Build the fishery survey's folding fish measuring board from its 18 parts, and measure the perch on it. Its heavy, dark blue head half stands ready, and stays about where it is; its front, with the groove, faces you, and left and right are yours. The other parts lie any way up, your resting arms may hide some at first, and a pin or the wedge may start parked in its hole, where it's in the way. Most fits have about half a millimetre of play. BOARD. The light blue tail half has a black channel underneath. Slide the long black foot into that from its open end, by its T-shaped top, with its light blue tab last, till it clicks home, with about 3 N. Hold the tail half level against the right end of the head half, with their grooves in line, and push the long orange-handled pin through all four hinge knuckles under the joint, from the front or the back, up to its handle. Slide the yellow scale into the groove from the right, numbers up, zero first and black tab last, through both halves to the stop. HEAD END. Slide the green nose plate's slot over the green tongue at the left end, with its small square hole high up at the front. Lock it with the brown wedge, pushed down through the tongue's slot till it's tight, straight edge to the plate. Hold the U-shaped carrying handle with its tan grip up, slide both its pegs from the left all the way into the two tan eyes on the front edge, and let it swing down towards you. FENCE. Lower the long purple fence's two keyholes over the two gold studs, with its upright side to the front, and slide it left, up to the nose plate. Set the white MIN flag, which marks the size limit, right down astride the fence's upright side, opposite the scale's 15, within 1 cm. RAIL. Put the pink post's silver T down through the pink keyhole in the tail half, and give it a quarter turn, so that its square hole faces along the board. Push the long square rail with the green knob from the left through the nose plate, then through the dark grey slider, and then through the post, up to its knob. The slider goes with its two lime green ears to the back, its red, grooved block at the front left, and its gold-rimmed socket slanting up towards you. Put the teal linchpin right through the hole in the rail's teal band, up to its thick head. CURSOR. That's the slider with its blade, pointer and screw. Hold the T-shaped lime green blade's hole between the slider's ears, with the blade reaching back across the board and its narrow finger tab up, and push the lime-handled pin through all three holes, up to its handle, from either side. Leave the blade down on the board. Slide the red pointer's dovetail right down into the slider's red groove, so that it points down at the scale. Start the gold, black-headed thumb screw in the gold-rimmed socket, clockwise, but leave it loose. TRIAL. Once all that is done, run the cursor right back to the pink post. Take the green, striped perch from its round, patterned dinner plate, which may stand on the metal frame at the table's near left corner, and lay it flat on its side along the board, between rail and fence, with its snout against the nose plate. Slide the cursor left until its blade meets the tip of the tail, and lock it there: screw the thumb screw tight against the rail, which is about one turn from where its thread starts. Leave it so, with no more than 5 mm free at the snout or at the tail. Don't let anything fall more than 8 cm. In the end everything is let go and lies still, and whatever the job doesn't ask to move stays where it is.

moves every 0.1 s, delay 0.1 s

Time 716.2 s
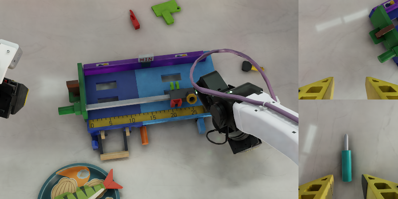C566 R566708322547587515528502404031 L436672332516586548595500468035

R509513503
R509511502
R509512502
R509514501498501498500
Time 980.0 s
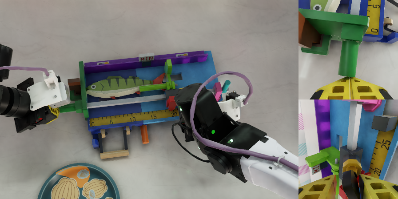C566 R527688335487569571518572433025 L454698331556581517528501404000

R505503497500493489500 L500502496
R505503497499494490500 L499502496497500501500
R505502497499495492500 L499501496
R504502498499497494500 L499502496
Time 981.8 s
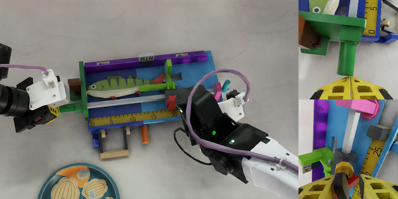C566 R529688333490571569531568434025 L455697330558580516527499404000

R499475481501500502540 L467484496500499504500
R500476479500500501540 L464482495500498506500
R506483487498495495540 L469485493497491509540
R511488495497491489521 L474488492493484512540
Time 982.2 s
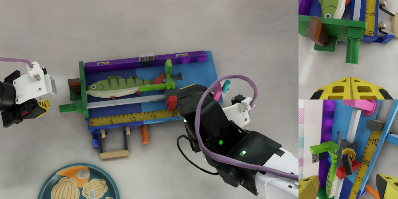C566 R529681327489570570531570435069 L450690331561577518527501404008

R514494501496486484510 L476491493491478514540
R515496502496483482500 L472492497490472516540
R513496501495479482500 L471494498490469516537
R510495500495477483500 L470495499491467515518
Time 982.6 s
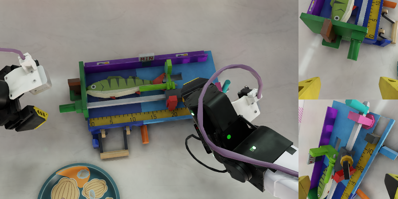C566 R535679328493573568546563437084 L449683331556580523540498409074

R508494500495476484500 L468495501492465515500
R508493500495475485500 L468494503494464514500
R508493500495474485500 L467493504495464513500
R508493501495474486500 L467492504497463512500
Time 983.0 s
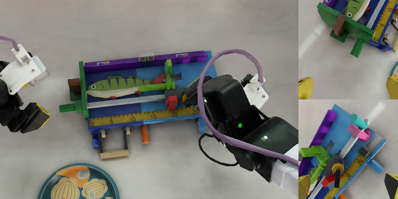C566 R540678329495577564567550445084 L447678330546583529562493422084

R507493500495473486500 L466491506498463511500
R507493500495473487500 L467490506500462510500
R506493500496472487500 L466489508501462509500
R506494501496472488500 L465488509503462509500
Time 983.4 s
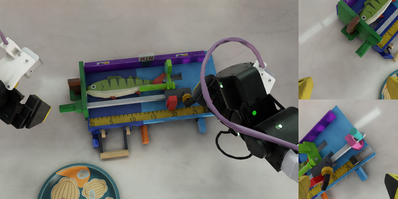C566 R545676330495580560584536459084 L445674330537585537580491441084

R506494501496471489500 L467492509503469509500
R506494501496471489500 L469496509504477510500
R505494502496471490500 L471499510504483510500
R504495502496470490500 L473500509504487511500
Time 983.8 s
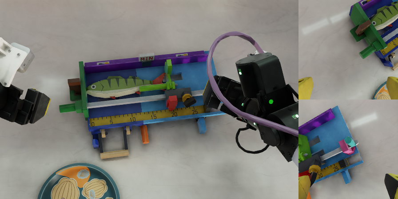C566 R551674332493582556595523478084 L443672329529586543590490458084

R504497502497470491500 L474500509504489511500
R505499502496470491500 L475500509504490511500
R503500502497471492500 L477500508504491510500
R501499503497473494500 L479499508504493509500
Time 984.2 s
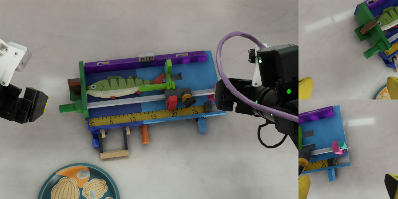C566 R556672333491584553599510500084 L441672330525586544592492462084

R499499502498476495500 L483500507503494507500
R495500502498482498500 L487502505502496506500
R495500502498483499500 L490502503501497504500
R496500503498484500500 L493503501500498503500
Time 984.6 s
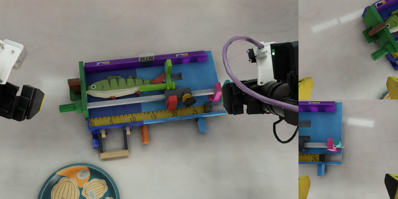C566 R559671333489586551598502518084 L439671331520586547594498465084

R499499504499484500500 L496503500
R498499504499484500500 L499503499
R495499503499487501500 L500503499
R492499503499490502500 L501502499
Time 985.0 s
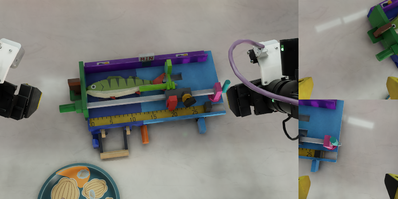C566 R561671334488586549596497528084 L437671332517586548594500467084

R491500502499493504500 L501502499
R491500502499495504500 L501502499
R491500503499495505500 L501502499
R491500503498496505500 L501502499
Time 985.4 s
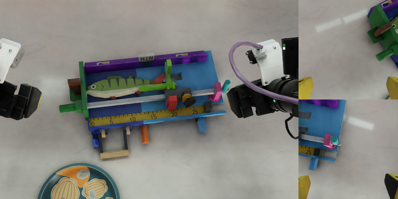C566 R561671334487586549595496532084 L437671332517586548594500467084

R493500502499497504500 L500502499
R495500501499498503500 L500502499
R497500500 L500502499
L500502499
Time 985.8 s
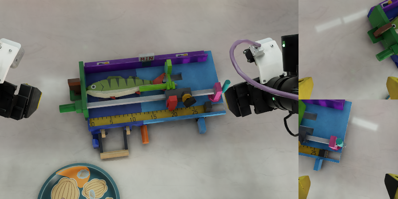C566 R559671334483586547594500535084 L437671332517586548594500467084

L500502499
L500502499
L500502499
L500502499
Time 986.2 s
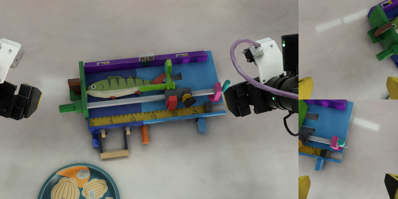C566 R559671335482586547593501535084 L437671332517586548594500467084

L500502499
hold
hold
hold
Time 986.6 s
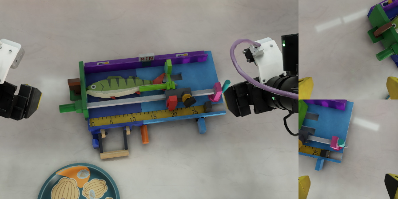C566 R559671335482586547593501535084 L437671332517586548594500467084

hold
hold
hold
hold
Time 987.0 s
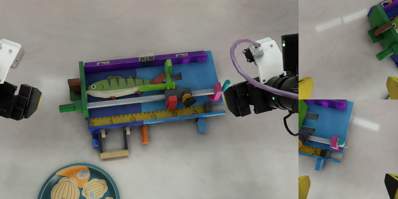C566 R559671335482586547594501535084 L437671332517586548594500467084

hold
hold
hold
hold
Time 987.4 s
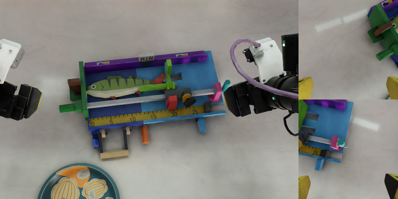C566 R559671335482586547594501535084 L437671332517586548594500467084

done
